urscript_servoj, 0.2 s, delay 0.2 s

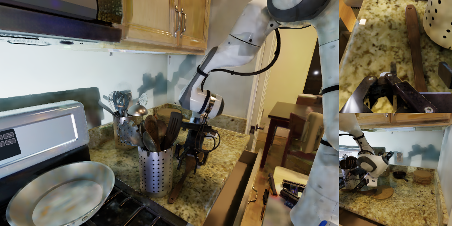R joints -10 18 2 -138 51 123 29, 411 85 28, -17 68 -71, 98 22 -3, 64. Camera 120 567 452, 59 -74 -31, -78 -63 2
servoj([-0.1662, 0.3085, 0.0371, -2.4095, 0.8876, 2.1523, 0.5069])
rq_move(70)

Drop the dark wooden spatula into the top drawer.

servoj([-0.1559, 0.3344, 0.0454, -2.3982, 0.8984, 2.1951, 0.4755])
rq_move(69)
